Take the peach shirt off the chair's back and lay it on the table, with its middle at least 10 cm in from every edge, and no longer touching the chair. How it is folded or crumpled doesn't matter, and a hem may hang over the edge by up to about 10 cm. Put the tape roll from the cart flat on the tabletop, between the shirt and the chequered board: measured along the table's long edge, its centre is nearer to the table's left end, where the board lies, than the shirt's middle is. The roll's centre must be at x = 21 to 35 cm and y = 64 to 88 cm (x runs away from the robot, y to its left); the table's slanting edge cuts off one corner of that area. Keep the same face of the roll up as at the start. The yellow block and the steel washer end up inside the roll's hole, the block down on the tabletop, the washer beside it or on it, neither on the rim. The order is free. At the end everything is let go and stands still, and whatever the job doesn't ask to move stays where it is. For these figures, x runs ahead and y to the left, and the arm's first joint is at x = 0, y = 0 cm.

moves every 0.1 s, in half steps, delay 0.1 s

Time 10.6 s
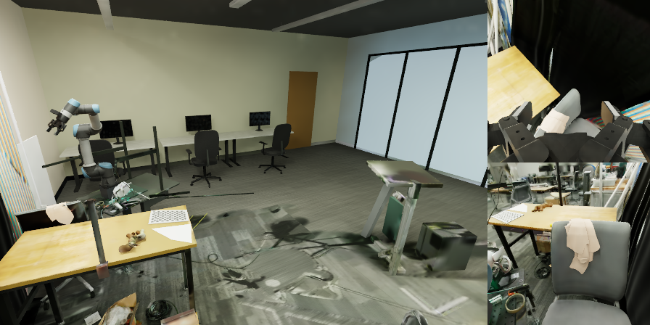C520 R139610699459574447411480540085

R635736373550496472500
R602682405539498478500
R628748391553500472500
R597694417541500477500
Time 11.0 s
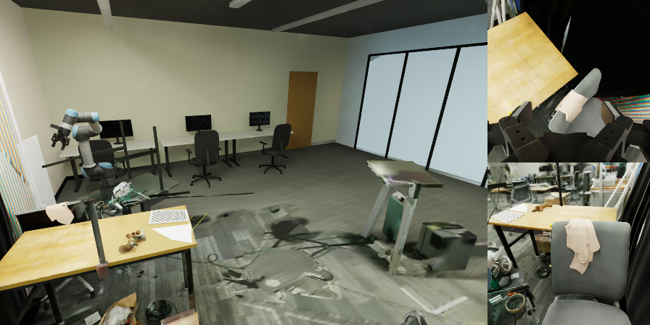C520 R154635685469587462408482534085

R620762408553502469500
R591704430541502477500
R612768425554506467500
R586706445542506475500
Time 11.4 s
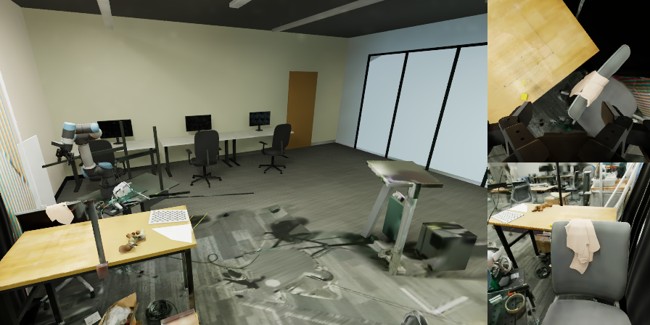C520 R167663674478596480406485531085

R603768444554510467500
R578706458541508474500
R592762460551514468500
R569700472539510476500
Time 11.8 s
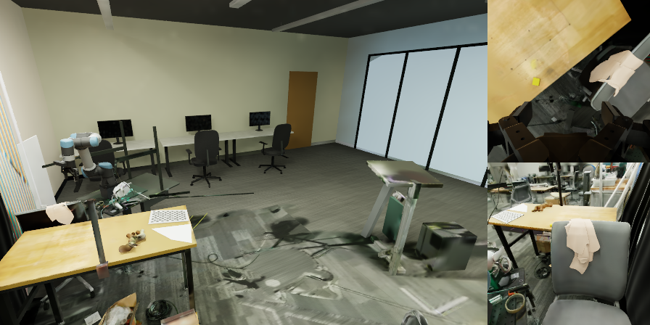C520 R178692668489599501406490532085

R580748477549516468500
R587782485557520464500
R569732490546518471500
R571752497551522468500
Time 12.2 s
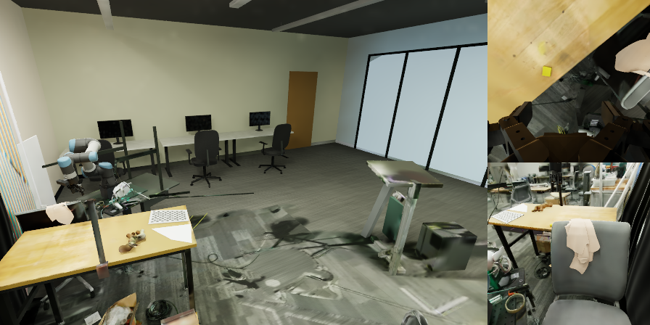C520 R188721665502598521407495536085

R566750506551524468500
R550694506539520473500
R548694509539522473500
R541676511536520476500
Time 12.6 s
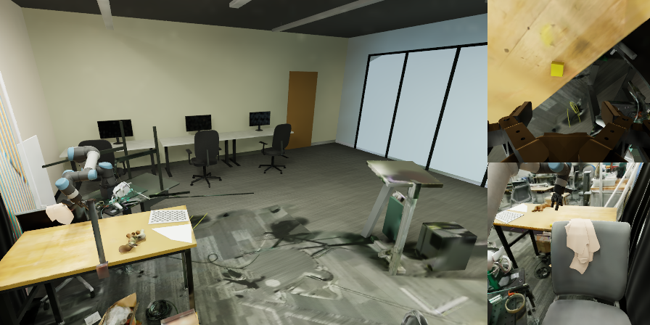C520 R196750666517590540410498543085

R535660511531520479500
R528626511526516482500
R518586507518510489500
R510550503511506493500
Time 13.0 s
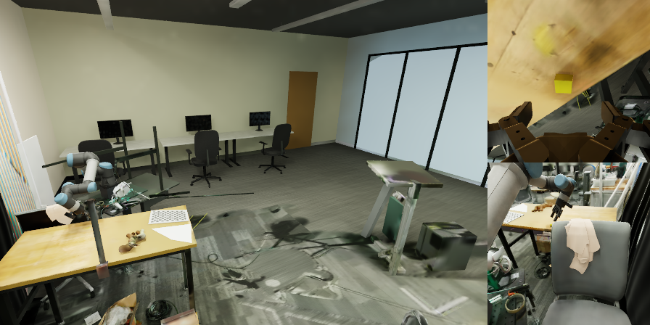C520 R200769667528582550413500550085

R506526500505504497500
R501512498
R500504497
hold
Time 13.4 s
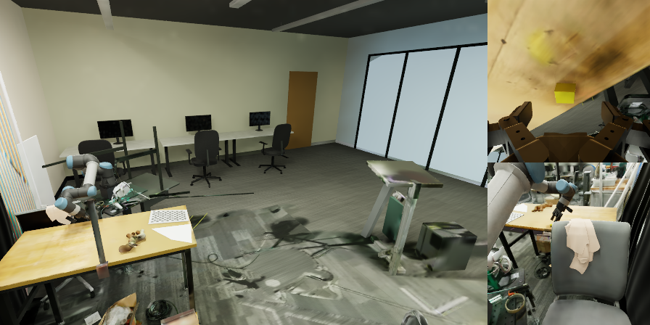C520 R201773668531580552414500552085

hold
hold
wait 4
R505508504500498500475
R508514506500498500475
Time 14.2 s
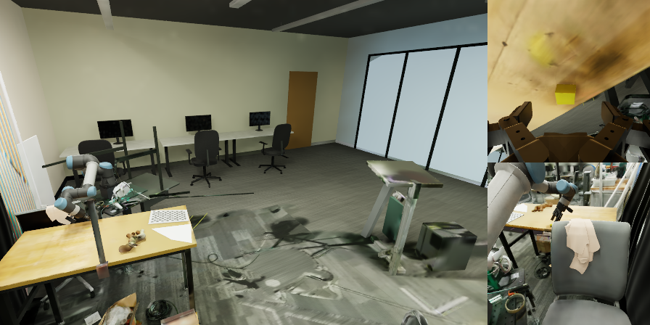C520 R201773668531580552415500552085

R508516506500498500475
R509520511
R511522512500500500479
R510520513500500500486
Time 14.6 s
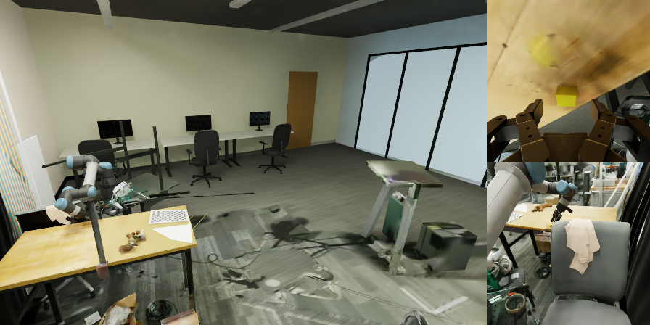C520 R201775668531580551414500552060

R510516513500500500486
R508512512500500500460
R508506509500498500460
R506500508500498500460
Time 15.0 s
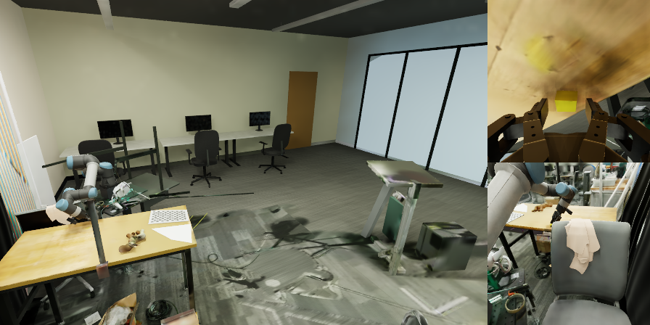C520 R202777669532580551415500552047

R506498505500498500460
R505496504500498500467
R505496504500500500475
R503496503500500500475
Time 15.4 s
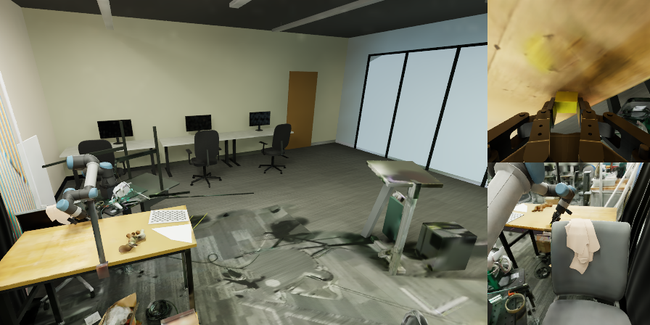C520 R202778669531580551414500552025

R500496503500500500475
R502498501
hold
hold
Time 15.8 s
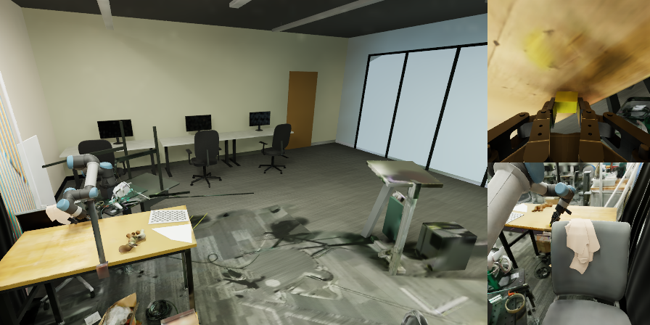C520 R203777670531580552414500552025

hold
R498488499
R498476499
R498464499
R498456499
R500454497
R500464497
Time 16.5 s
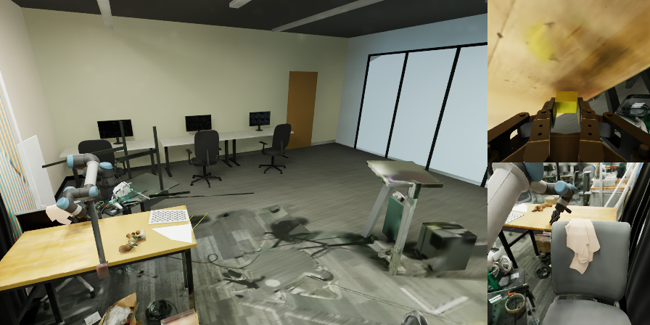C520 R202774670531580552414500552025

R500474497
R500484497
R500490497
R500494497
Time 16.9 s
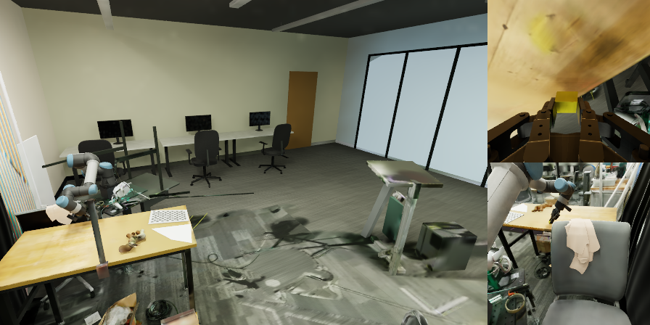C520 R202771670531580552414500552025

R500496497
R500498497
hold
hold
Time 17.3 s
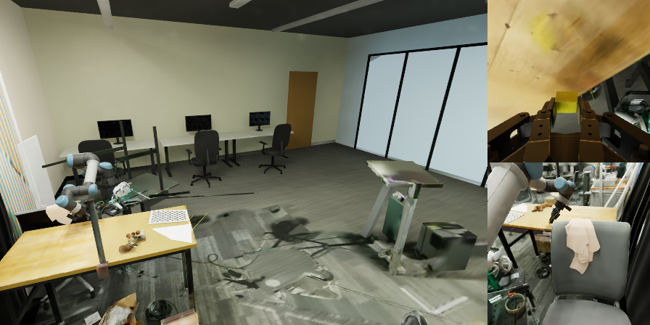C520 R203770670531580551414500552025

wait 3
R504504501502502501490
R521508500499510502490
R546514502497520503490
R575518504495530506490
R603520512495542506490
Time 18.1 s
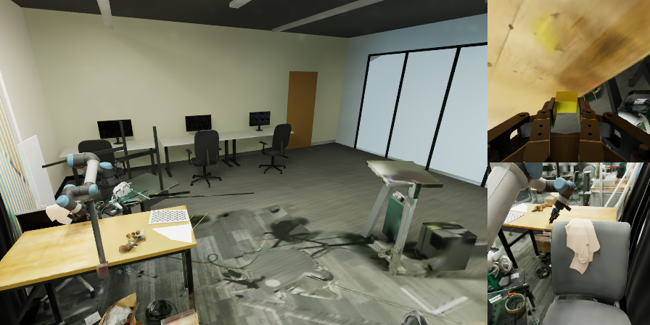C520 R205770669533580550416500555025

R625520520496550505490
R637516530497556503490
R641510539498556499490
R636502548501556496490
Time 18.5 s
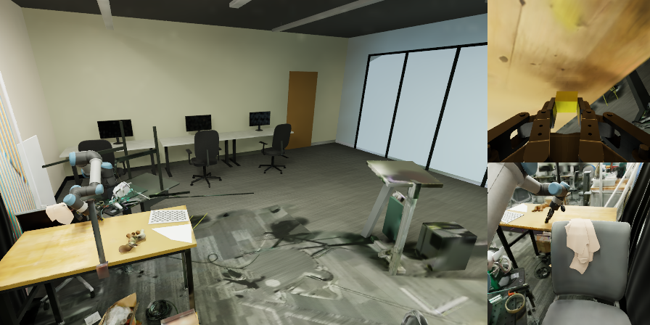C520 R218773670540582541429500570025

R623496550504550493490
R603494549505542494490
R577494542505532494490
R551496530504520495490
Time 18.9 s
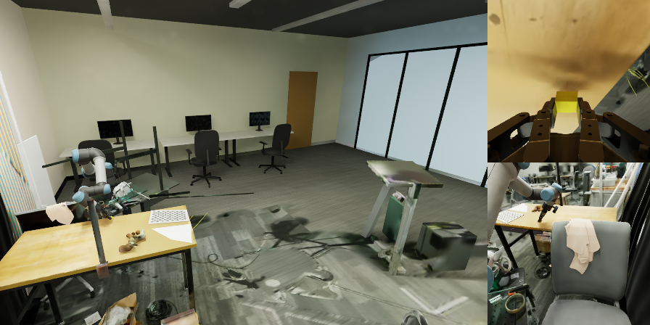C520 R233773675549581532445501584025

R530498520503512497490
R517500514
R509500511
R506500508
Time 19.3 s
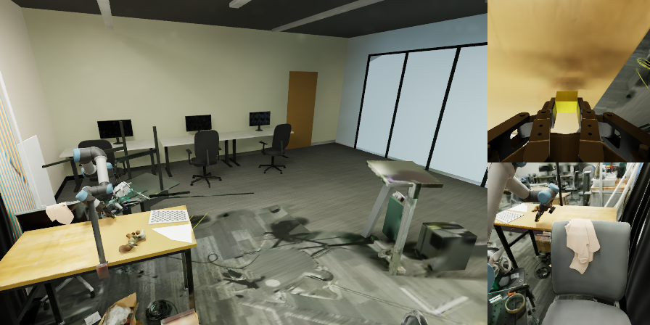C520 R237772677553580529451500587025

R505500507
R503502505
R502502504
hold
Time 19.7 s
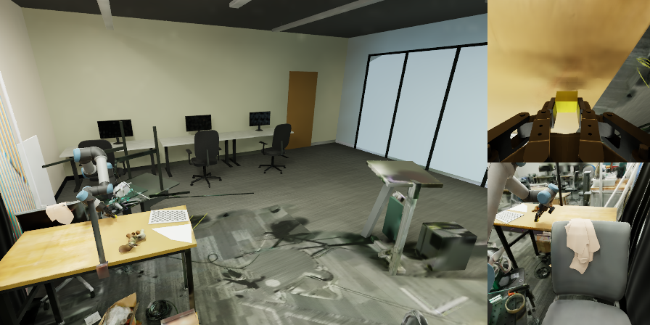C520 R238772678553580529452500588025

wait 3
R498508499
R498514499
R498520499
R498526499
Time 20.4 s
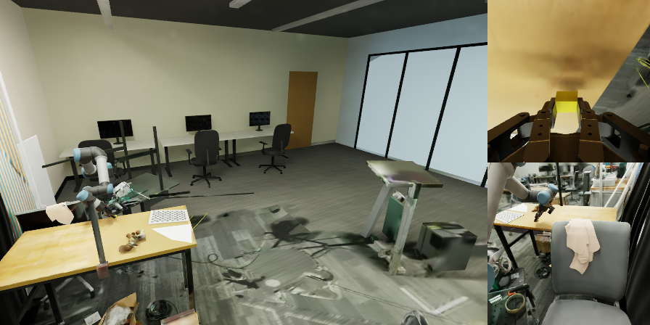C520 R238772678553580529451500587025

R497528500
R497528500
R497526500
R497522500502500501519
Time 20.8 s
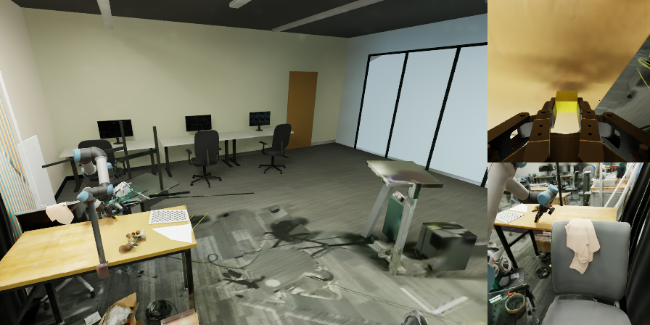C520 R238774678553580529451501587025

R497518500502500501519
R497516500502500501519
R497514500502500501519
R497512500502500501515
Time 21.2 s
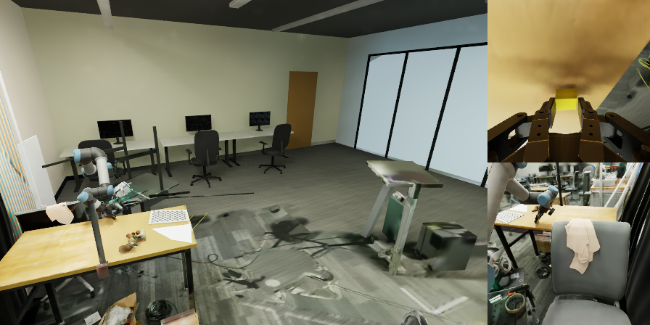C520 R238775678553580529451501587036

R497510500
R498506499
hold
hold
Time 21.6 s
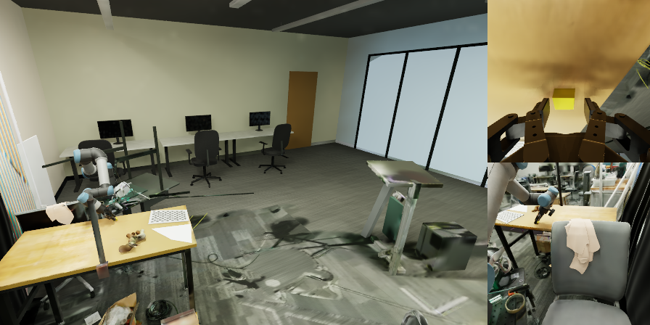C520 R238777679553580530451500587044

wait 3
R500486500
R500474500
R500462500
R500456500
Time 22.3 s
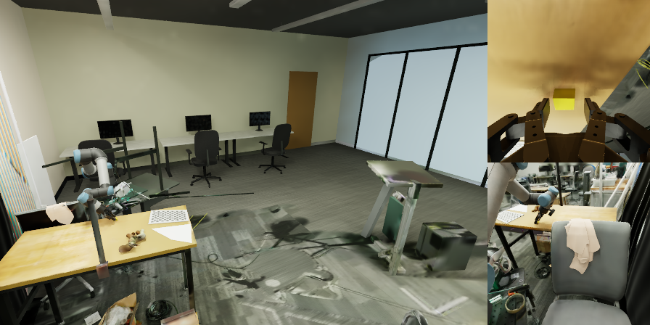C520 R238776679552580530451499587044

R500462500
R500470497
R500478497
R500484497
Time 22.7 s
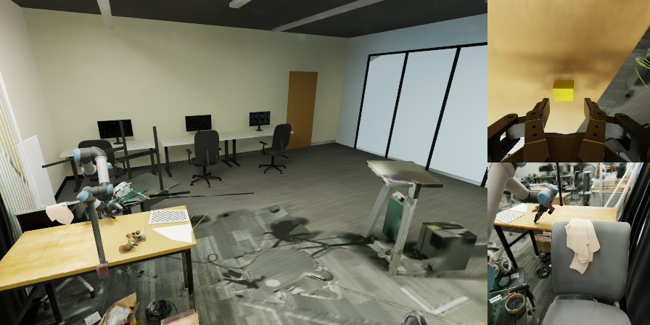C520 R238773679552580530451499587044

R500486497
R501488498
R501490498
R501492498
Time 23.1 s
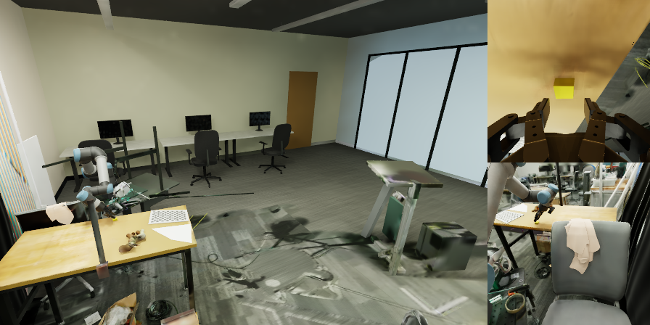C520 R238772679552580530451499587044

R500496500
hold
hold
hold
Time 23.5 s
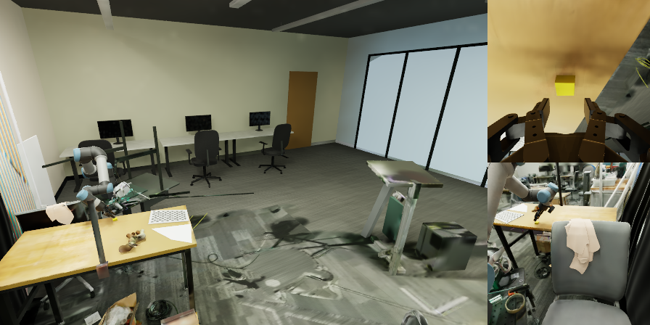C520 R238771678553580529451500587044

hold
R499504502
R499504502
R499504502
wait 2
R492500509
R470492532500494503500
R439482569500488506500
R401468613501478508500
R362458661501470511500
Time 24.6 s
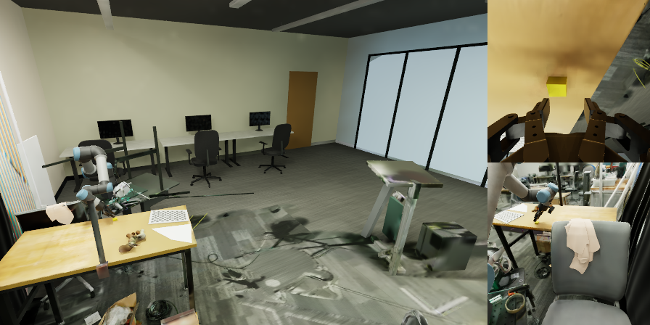C520 R235771682551580531450499586044

R326452709504464514500
R356460674504470511500
R337462703504466511500
R325466729507464511500
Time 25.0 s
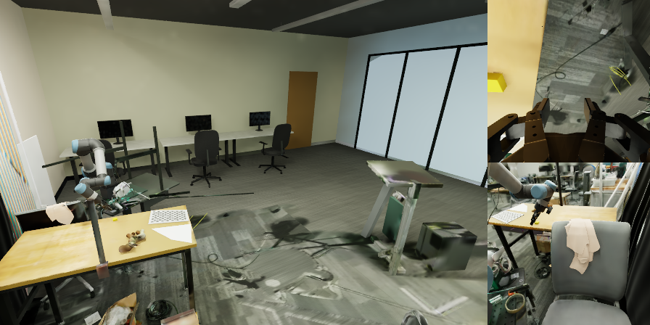C520 R217766702543582538439495579044

R359476687505470507500
R345480712506468508500
R342486722508466506500
R375490677506472505500
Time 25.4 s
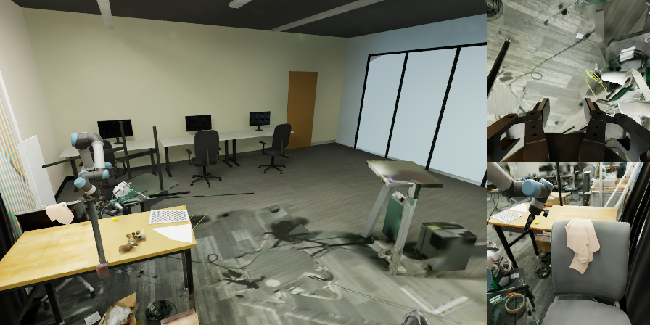C520 R199763727534583545430491570044

R374492682507472504500
R388496665509476502500
R409498638507480501500
R434500599506486502500
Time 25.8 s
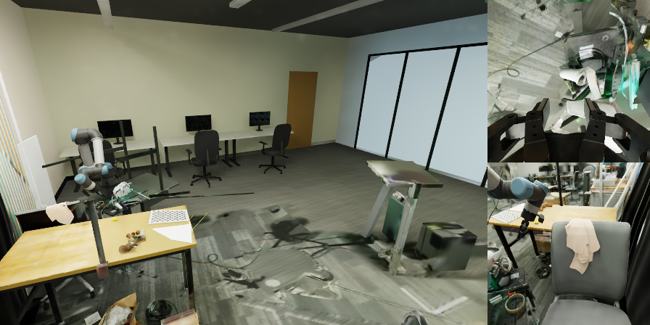C520 R184762749528582551422488562044

R459500560504490501500
R478500531
R490498515
R495498506
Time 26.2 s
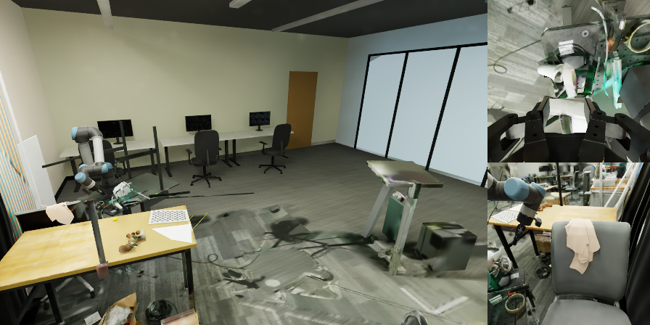C520 R177762758525581554419486558044

R497498503
hold
hold
hold
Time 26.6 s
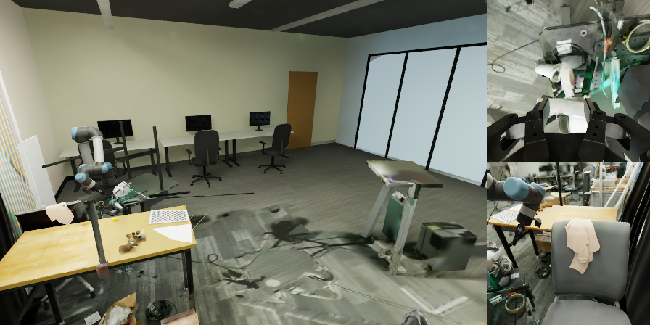C520 R177762759524580554419486557044

hold
R487514502498500499500
R451550511497496497500
R399600532494490495500
R343652566491484492500
R360634562492486494500
R331654600492482491500
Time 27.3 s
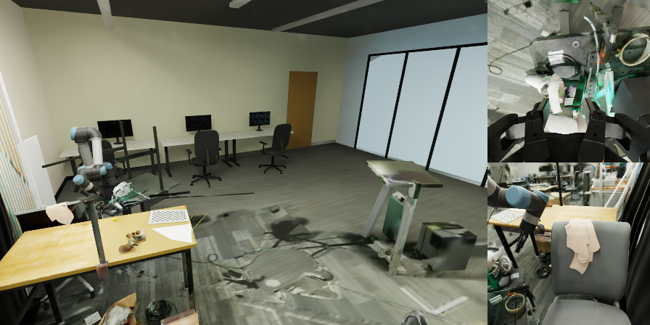C520 R167771762524581553417489554044

R314656641493480489500
R349624624495482490500
R342622657495480490500
R355606673496480489500
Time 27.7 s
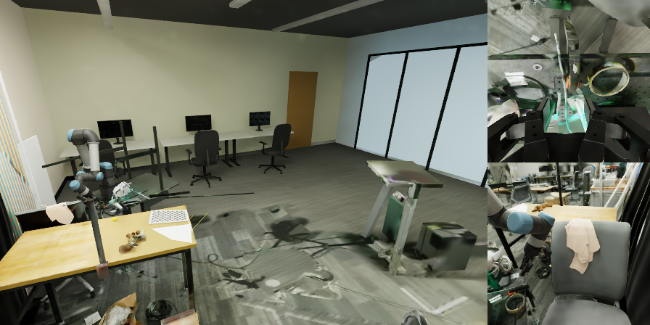C520 R147789775523582552413494548044

R369590680496480489500
R397568657498482490500
R432544613498488493500
R461524570500492494500
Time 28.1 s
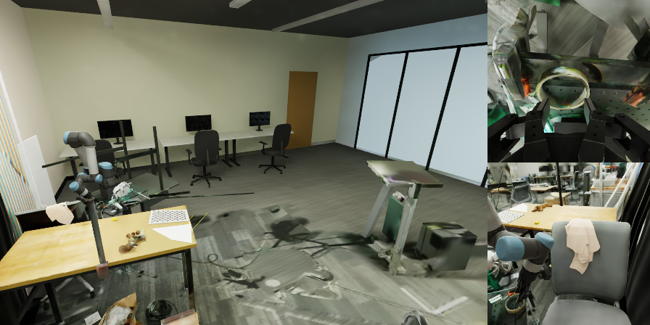C520 R131800794522582553409499541044

R480512538
R492506519
R497504510
R499504504
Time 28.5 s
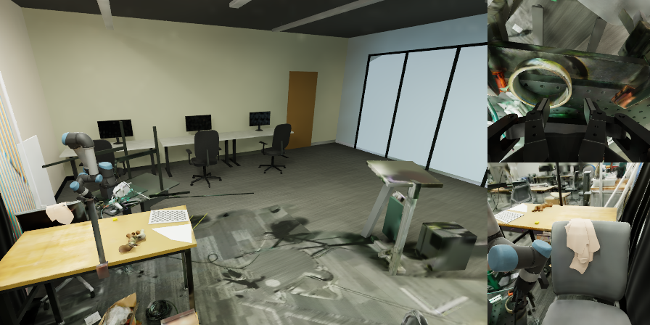C520 R127802800522582553408500539044

hold
hold
hold
hold
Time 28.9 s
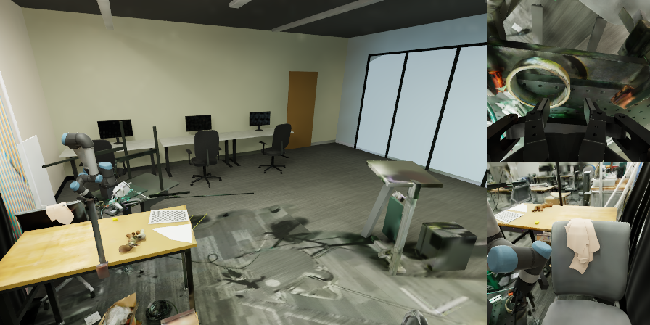C520 R127802801523582553408500538044

hold
hold
R498508499499500502487
R496518499499500502487
R496518499499500502487
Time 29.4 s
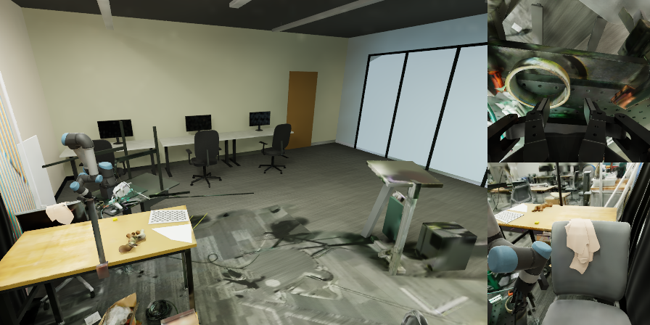C520 R127803801522582553408500539044

R496522499
R497524500500500500490
R498526499500500500494
R498526499500500500494
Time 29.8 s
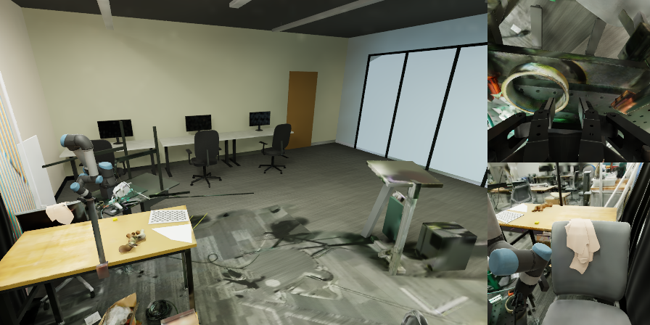C520 R127805801522582553408500539031

R500524497500500500488
R500522497500500500493
R500516497500500500476
R500510497500500500476
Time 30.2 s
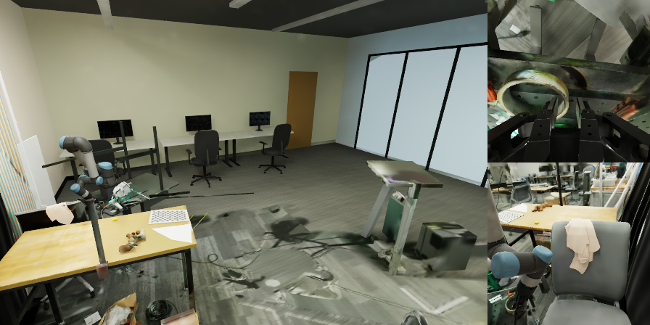C520 R127808801522582553408500539022

R500506497500500500480
R500504497500500500482
R500502497500500500493
R500502497500500500493
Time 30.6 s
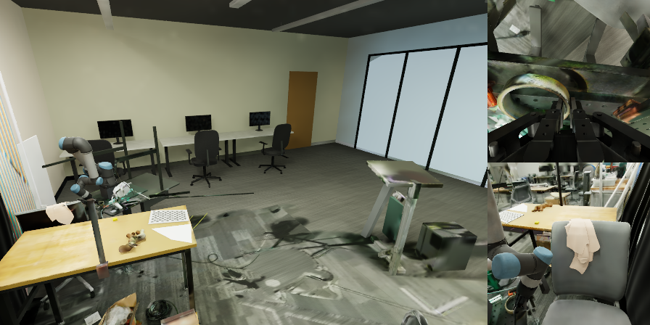C520 R127809801522582553408500539008

R500502497500500500493
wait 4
R500488497
R500476497
R500464497
R500456497
R498462499
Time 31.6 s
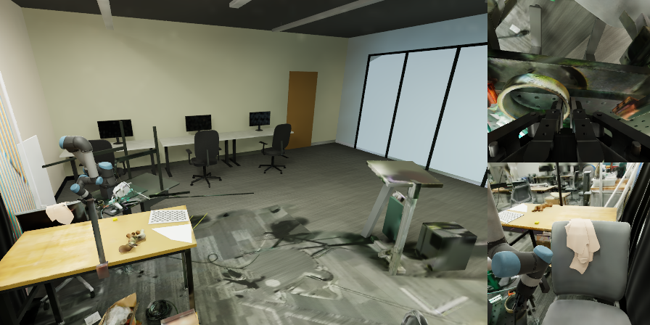C520 R127807801522582554408500539008

R500472500
R499482502
R499490502
R499494502
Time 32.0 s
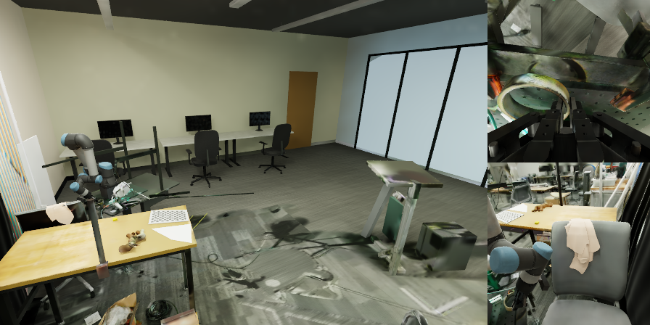C520 R127803801522582553408500539008

hold
hold
hold
hold
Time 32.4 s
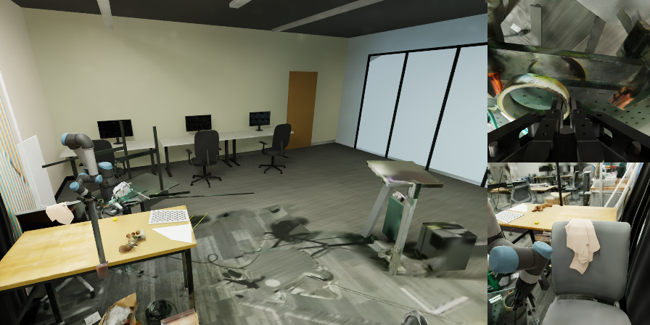C520 R126803801522582553408500539008

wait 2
R504494493497502500493
R515474476495504503493
R532444456492508506493
R552408439489512509493
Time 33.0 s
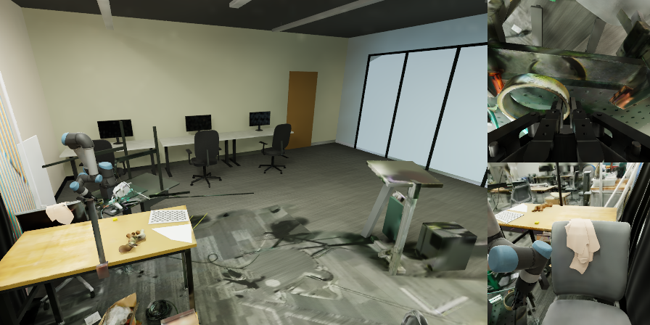C520 R127802800522582552408500539008

R571374429487516510493
R587350429485520511493
R595336442484522510493
R593338459485522508493
